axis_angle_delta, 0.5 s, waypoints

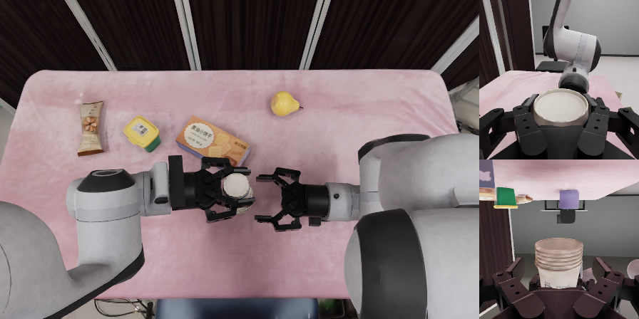R 393 -50 147, 4 100 -1, -100 4 0, 85. L 398 -21 222, 15 -97 -20, -99 -15 0, 54. Camera 212 -18 839, 37 2 -93, 2 -100 -1

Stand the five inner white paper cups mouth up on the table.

right position: 0.1 0.0 -0.3; rotation: 0.82 -0.38 -0.42 0.6
left position: 0.0 0.4 0.2; rotation: 0.63 -0.62 -0.47 0.7
